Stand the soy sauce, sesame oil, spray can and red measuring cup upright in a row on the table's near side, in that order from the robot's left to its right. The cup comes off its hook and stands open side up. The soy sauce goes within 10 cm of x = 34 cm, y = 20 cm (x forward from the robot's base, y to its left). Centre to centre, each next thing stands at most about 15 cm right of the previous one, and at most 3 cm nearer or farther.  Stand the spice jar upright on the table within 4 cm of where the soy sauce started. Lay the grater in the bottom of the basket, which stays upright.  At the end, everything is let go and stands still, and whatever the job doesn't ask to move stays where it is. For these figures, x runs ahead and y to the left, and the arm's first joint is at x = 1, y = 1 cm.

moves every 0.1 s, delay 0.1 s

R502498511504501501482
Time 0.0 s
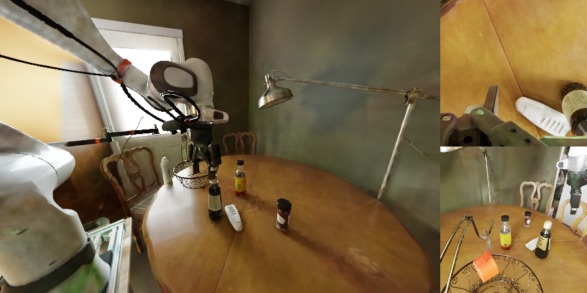C516 R483551337498598479435515574088e386446294

R505496523508502503482
R509495540513504503484
R513494553516504504494
R515500557514505501500
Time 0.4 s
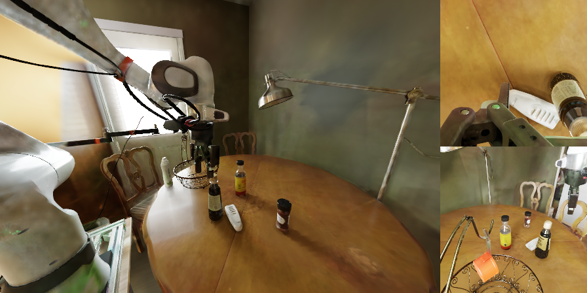C516 R483551343496599487437508577070e387445295

R514506556511505498500
R511510547508505497500
R508510539505505496500
R505506526503504498500
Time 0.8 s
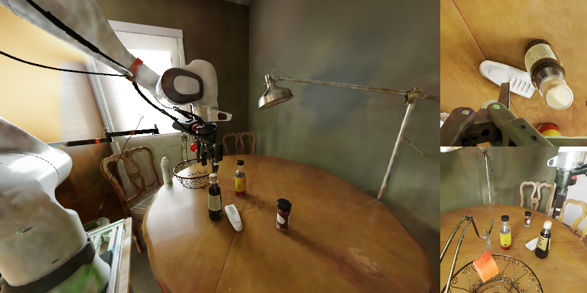C516 R486552358498600498440501580070e392445297

R504501516502503499500
R503498510502503500500
R503497507502502500500
R503497507
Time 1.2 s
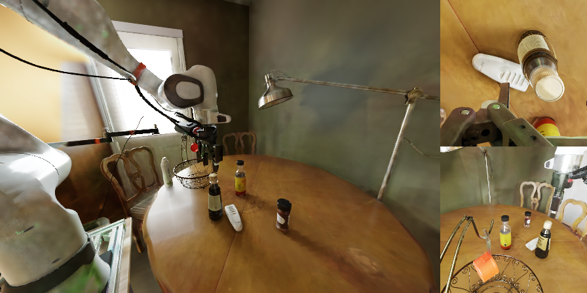C516 R486554361499600499441501581070e394444299

R503498506
R502498505
R502499504
R501500502
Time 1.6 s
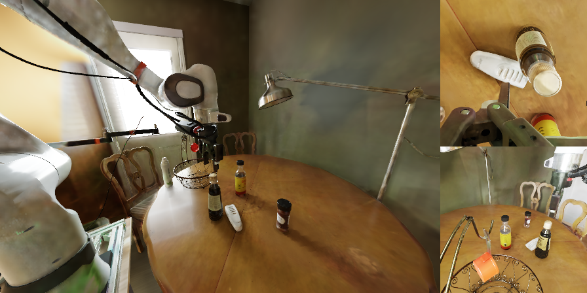C516 R487553362500600500442500581070e394444299

hold
hold
hold
hold
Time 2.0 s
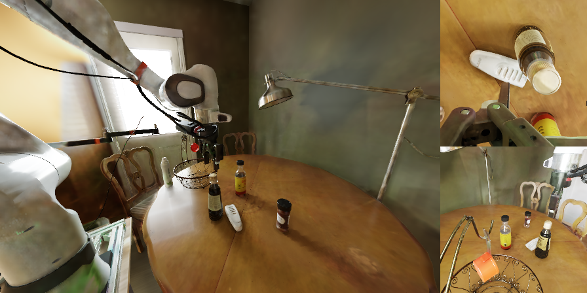C516 R487553363499600500442499582070e395444299

hold
R500513503
R501523505
R500526505
R498529503
R497527501
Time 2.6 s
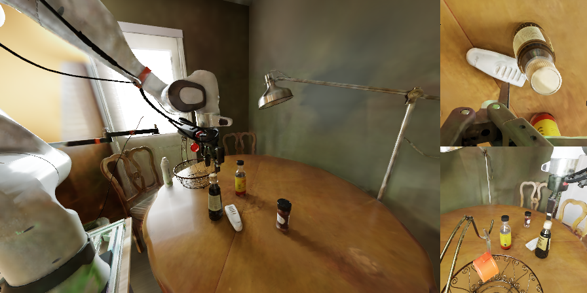C516 R488558365500600500442500582070e398444301

R497523500
R496520499
R496515499
R496513499
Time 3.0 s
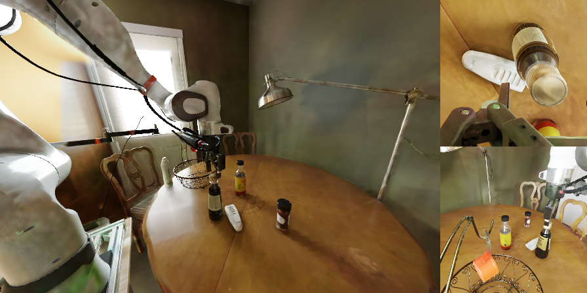C516 R489564365499600500442500582070e401444304

R496511498
R495512498
R495512498
R495511497
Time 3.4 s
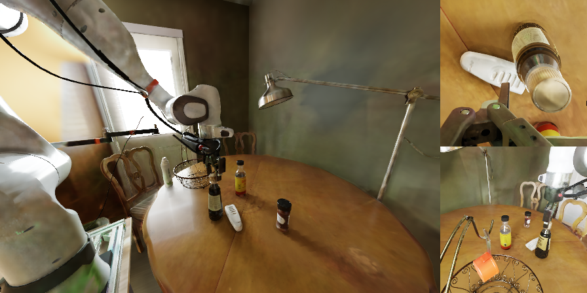C516 R489567366499600500442500582070e403444305

R495508498
R495505498
R495503498
R495503498
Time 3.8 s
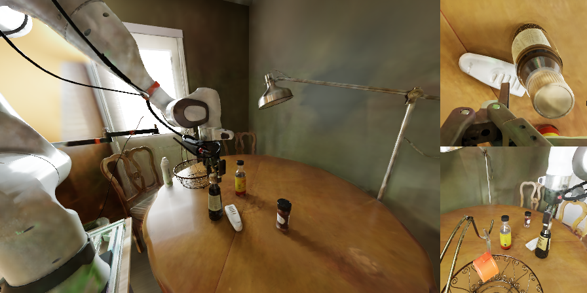C516 R489569366499600500442500582070e404445306

R495502497
R495502498
R496501498
R497499498
R498498499
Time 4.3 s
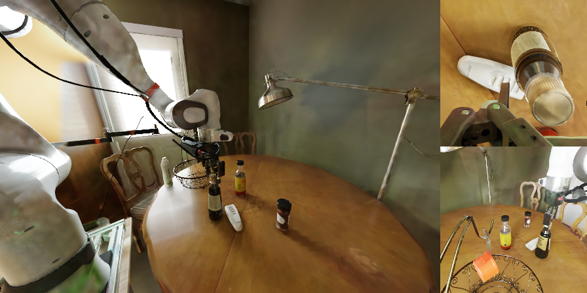C516 R488570365499600500442500581070e404444306

R499497499
R500497499
R500498499
hold
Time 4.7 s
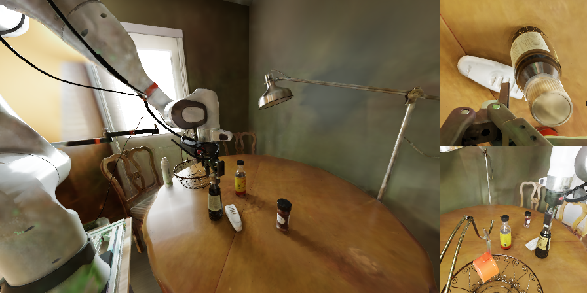C516 R488570365500600500442500581070e403444305

hold
hold
hold
R500501499500500500460
R500500500500500500460
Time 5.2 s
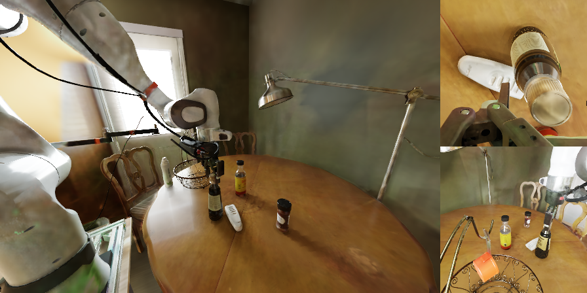C516 R487570365500600500442500581068e403444305

R500500500500500500460
R501500500500500500460
R501500500500500500460
R501500500500500500462
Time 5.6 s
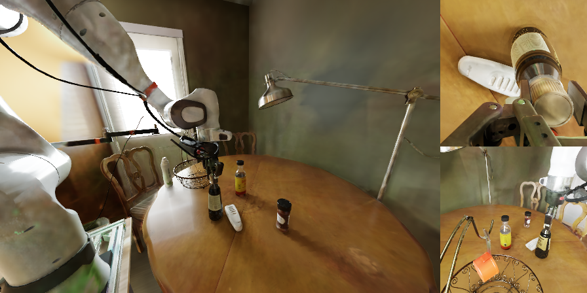C516 R487570365500600500442500582036e403444305

R500500500500500500466
R500500500500500500466
R500500501500500500466
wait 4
R499488501
R498477501
R484465505500496500490
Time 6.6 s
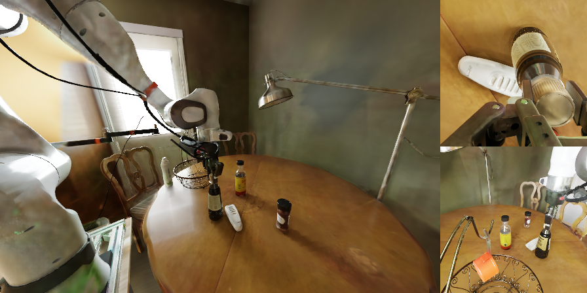C516 R487570365500600500442499582034e402444305

R472453509500492500490
R454454514500487499490
R440459517501483499490
R429471516501480498490
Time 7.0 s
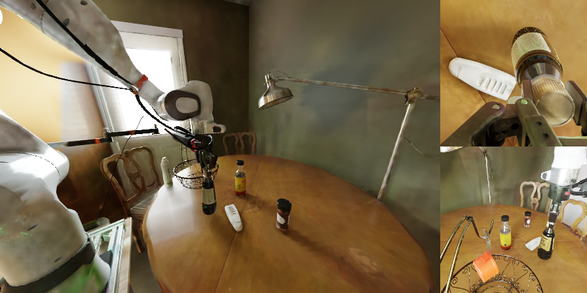C516 R479562368498600499437499577034e396444300

R425481512501479499490
R434491513501481498490
R446498515501482498490
R468507512501487498490
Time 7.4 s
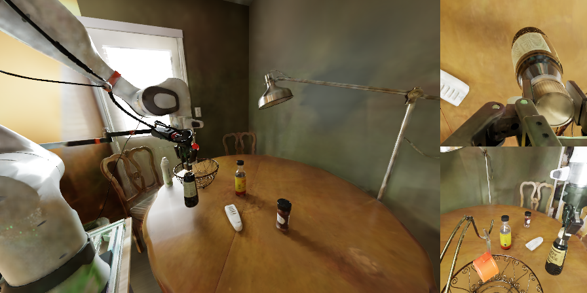C516 R457559375498600500423499564034e386446292

R486514510501491498490
R500513507501495498490
R506511505501497499490
R507506505
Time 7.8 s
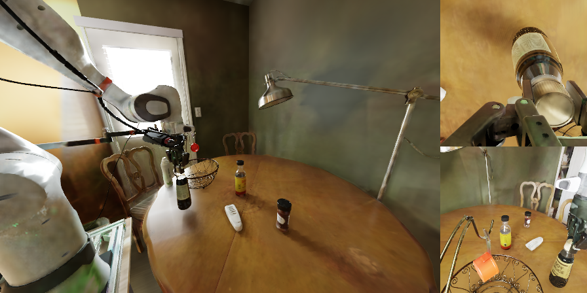C516 R449564376499600499419500558034e385446290

R507502506501498499490
R507500506502498499490
R507500506502498498490
R507500505502497498490
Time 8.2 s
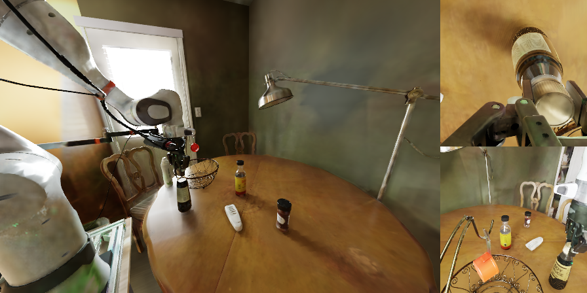C516 R449567377498600499419499558034e386446292

R507501505501497499490
R506501504501497499490
R505501503
R504501502501498498490
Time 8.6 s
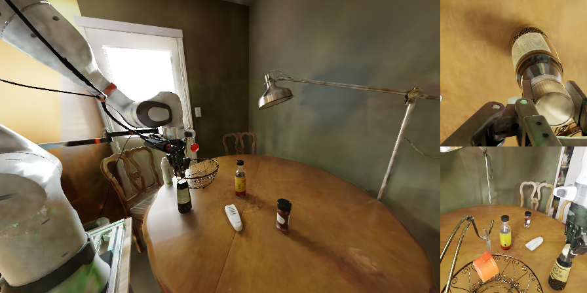C516 R449569377498600499419499558034e387445293

R503500501501498498490
R503499500502498498490
R502500499502498498490
R502500499
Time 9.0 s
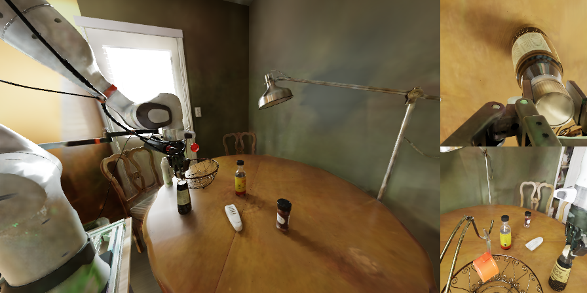C516 R449570376498600499419499558034e387445293

R502500499
R502500499
R502500500
R502500500
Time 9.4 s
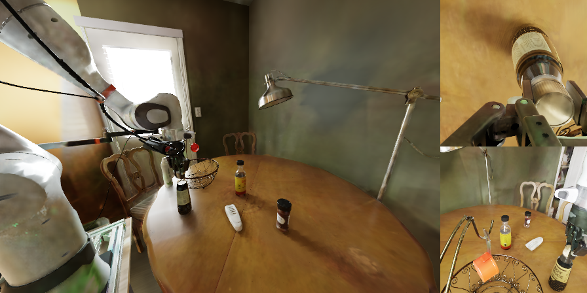C516 R449570376499600500418499558034e387446293

R503500500
R503500500
R503499500
R502499500
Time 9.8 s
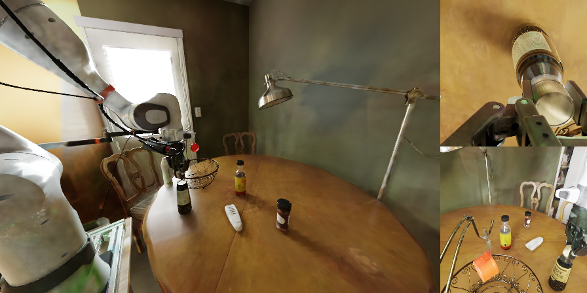C516 R449570376500600500418500557034e386446292

hold
hold
R501500500499500500526
R501500500499500500526
